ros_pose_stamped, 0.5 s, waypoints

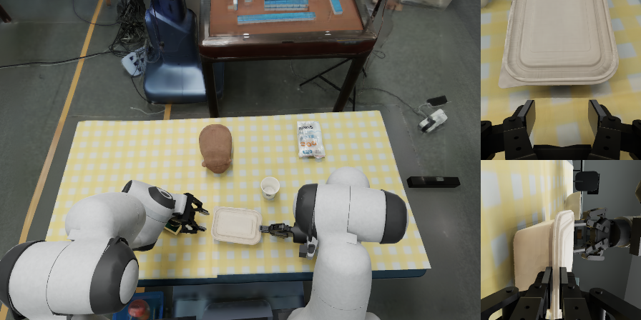R 339 -144 58, 21 97 -15, 3 15 99, 7. L 388 80 60, -13 -63 -77, -98 21 -1, 51. Camera 79 -49 1147, 45 -2 -89, -7 -100 -1
right_pose: {position: {x: 0.3394, y: -0.1440, z: 0.0575}, orientation: {x: 0.081, y: 0.754, z: 0.648, w: 0.070}}
right_gripper: {position: 0.0069}
left_pose: {position: {x: 0.3880, y: 0.0804, z: 0.0596}, orientation: {x: 0.592, y: -0.731, z: 0.216, w: 0.262}}
left_gripper: {position: 0.0506}

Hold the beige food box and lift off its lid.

right_pose: {position: {x: 0.3394, y: -0.1441, z: 0.0574}, orientation: {x: 0.082, y: 0.755, z: 0.647, w: 0.069}}
right_gripper: {position: 0.0000}
left_pose: {position: {x: 0.3845, y: 0.0579, z: 0.0238}, orientation: {x: 0.590, y: -0.732, z: 0.214, w: 0.265}}
